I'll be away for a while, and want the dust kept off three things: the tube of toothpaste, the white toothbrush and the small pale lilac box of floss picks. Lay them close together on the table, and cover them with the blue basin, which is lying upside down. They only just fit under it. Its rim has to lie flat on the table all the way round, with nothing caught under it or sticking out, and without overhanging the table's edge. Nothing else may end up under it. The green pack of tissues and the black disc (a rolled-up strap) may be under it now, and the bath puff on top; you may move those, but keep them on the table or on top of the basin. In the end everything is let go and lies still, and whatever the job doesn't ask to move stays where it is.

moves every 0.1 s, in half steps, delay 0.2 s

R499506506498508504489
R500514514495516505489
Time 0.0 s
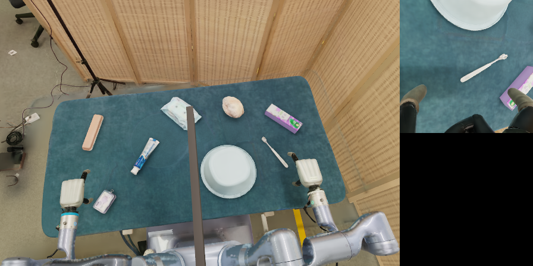C565 R594768332479591536482461590107e616689261 L386767314526586544493457590100e383689238

R495522524491526511488
R492526529490532513493
R492528531490534515490
R492530529488536517492
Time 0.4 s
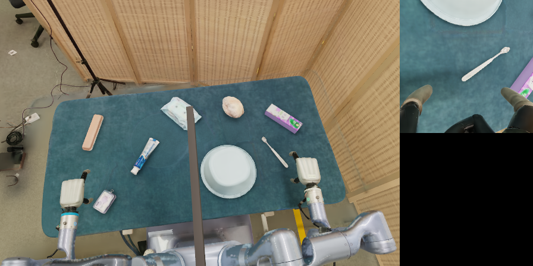C565 R595771336481592534497464593091e616691263 L386767314526586544493457590100e383689238

R492528531488536517490
R492528531490536515493
R492528531490536515490
R490528531490536517493
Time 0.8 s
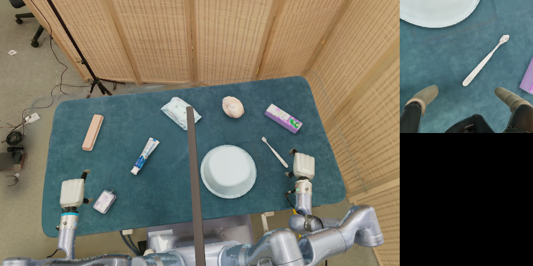C565 R595777342481593532524473593076e613698268 L386767314526586544493457590100e383689238

R492528531490534515490
R496528532490534513493
R500528530490536513490
R498528530488536513493
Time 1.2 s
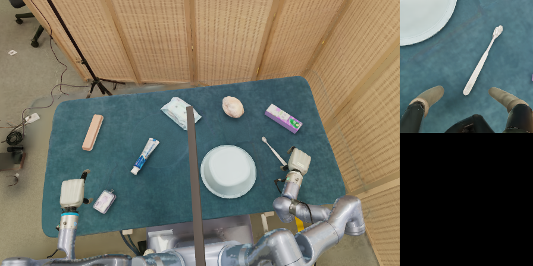C565 R594783348480593530549483586060e608706276 L386767314526586544493457590100e383689238

R499528528488536513490
R499526526490536513492
R497528522490536513490
R498528520488536513493
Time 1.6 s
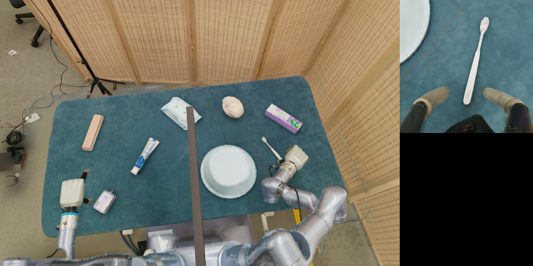C565 R594789354479594527570495571043e600712284 L386767314526586544493457590100e383689238

R496530516493520507500
R497528512500506502500
R499526506
R499520506
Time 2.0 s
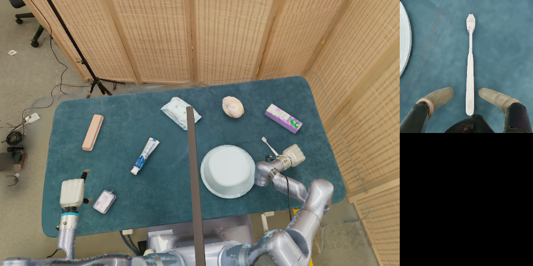C565 R593795357478594526582504557034e593716290 L386767314526586544493457590100e383689238

R501516506
R502514504
R500512504
R500512504
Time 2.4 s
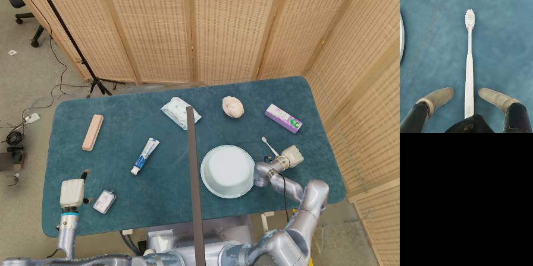C565 R594799358478594526582504557034e591718291 L386767314526586544493457590100e383689238

R499512506
R502508504
R500504504
hold
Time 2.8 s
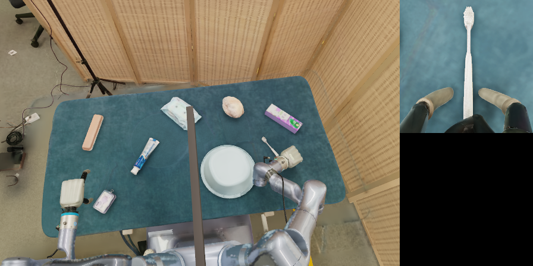C565 R593802359478594526582504557034e590719291 L386767314526586544493457590100e383689238

hold
hold
hold
hold
hold
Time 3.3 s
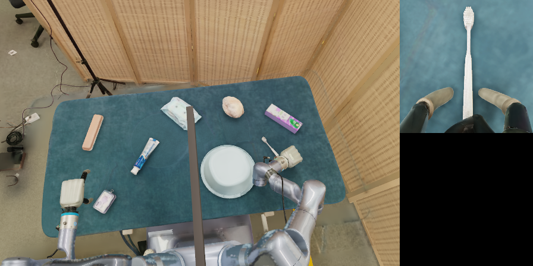C565 R593802359478594527582503557034e589720291 L386767314526586544493457590100e383689238

R500504500
R502510500
R500512500
R500512498
R500512500
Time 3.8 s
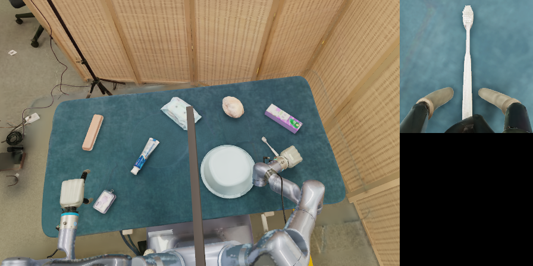C565 R594803359478594527582503557034e589720291 L386767314526586544493457590100e383689238

R502512500
R502510500
R500508500
R500508500
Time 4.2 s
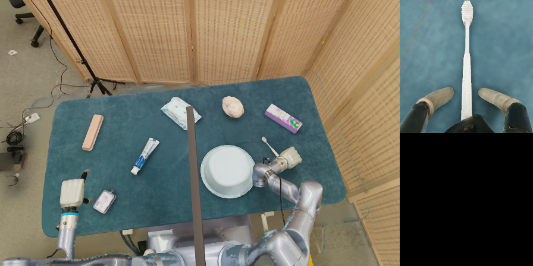C565 R594805359478594527582503557034e588721291 L386767314526586544493457590100e383689238

R500508500
R500508500
R500500500
R500500500
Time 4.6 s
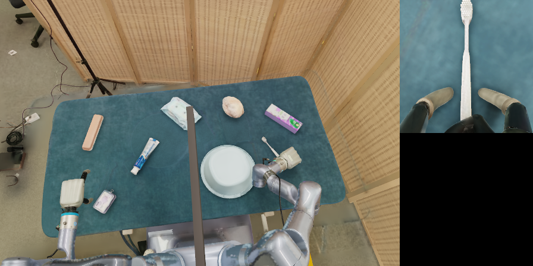C565 R594807359478594527582503557033e587722290 L386767314526586544493457590100e383689238

hold
hold
R498502500500500500489
R498502500500500500489
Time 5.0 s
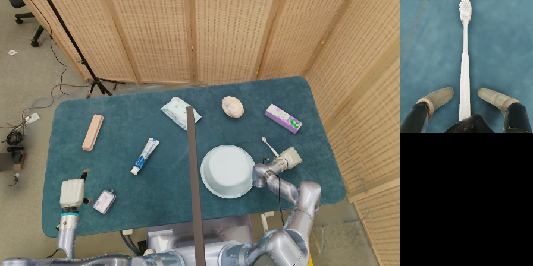C565 R594807359478594527582503557033e587722290 L386767314526586544493457590100e383689238

R500504500500500500489
R502506500500500500493
R500506498500500500492
R500504498500500498495
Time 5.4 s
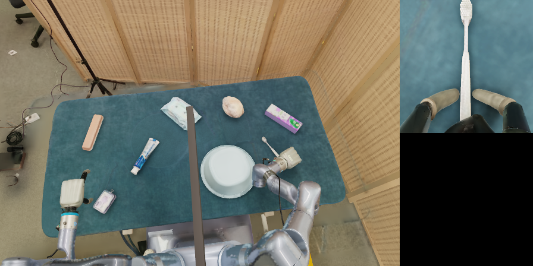C565 R594807359478594527582503557016e587722291 L386767314526586544493457590100e383689238

hold
hold
R502482498
R502462498500502500507
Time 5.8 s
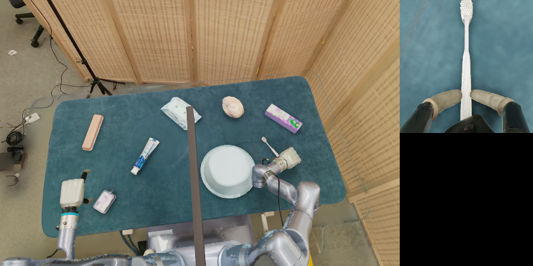C565 R594808360478594527582503557010e587722291 L386767314526586544493457590100e383689238

R500424502
R500400500
R504434502
R502480500
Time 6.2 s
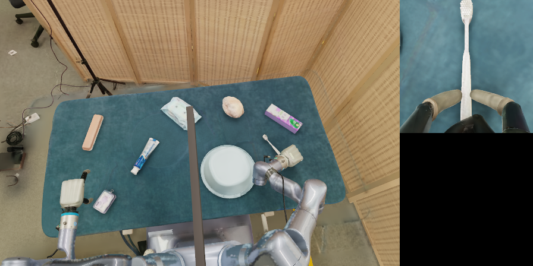C565 R594797359478594526582503557010e590718291 L386767314526586544493457590100e383689238

R497502496
R496500498
hold
hold
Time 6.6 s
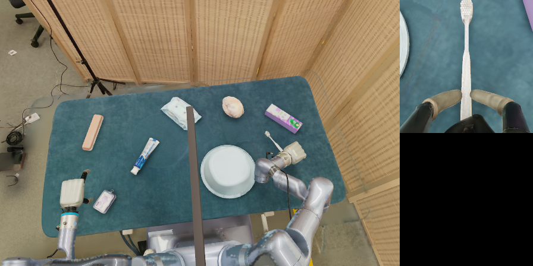C565 R594792360479594527583503556010e593714292 L386767314526586544493457590100e383689238

hold
hold
hold
R498474500
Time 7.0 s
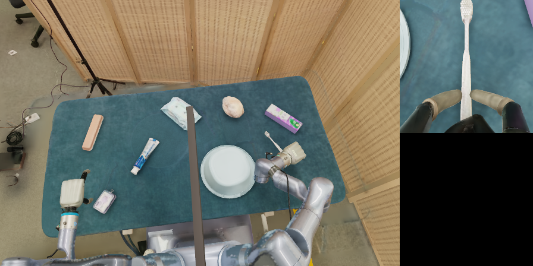C565 R594792359479594527583503556010e593714292 L386767314526586544493457590100e383689238

R496450500
R472438499500490500500
R444438493500482500500
R430460494502476500500
R430484492502474500500
